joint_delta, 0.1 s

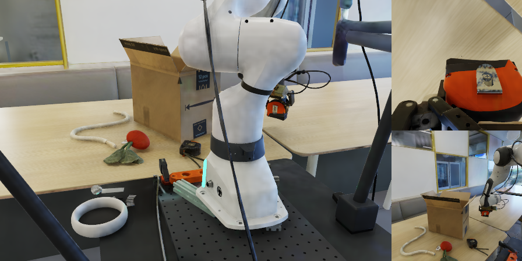R joints -28 36 -9 -119 -11 178 29, 539 -395 80, 25 -29 -92, 79 62 2, 78. Camera -664 275 489, 90 -25 -35, -26 -96 0

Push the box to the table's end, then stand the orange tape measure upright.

R572314435366466492507459
